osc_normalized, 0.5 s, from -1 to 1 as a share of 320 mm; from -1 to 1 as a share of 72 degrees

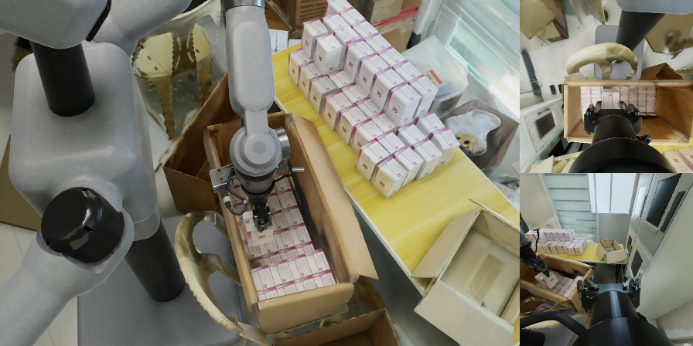R 301 -445 280, 75 32 -58, 40 -92 2, 88. L 286 -85 134, 1 0 -100, -6 100 0, 49. Camera 190 -550 1131, 11 51 -86, 98 -21 0

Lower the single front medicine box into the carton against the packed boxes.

[0.000, 0.000, 0.000, 0.000, 0.000, 0.000, -1.00, -0.006, 0.001, -0.193, 0.001, 0.002, 0.001, 0.12]
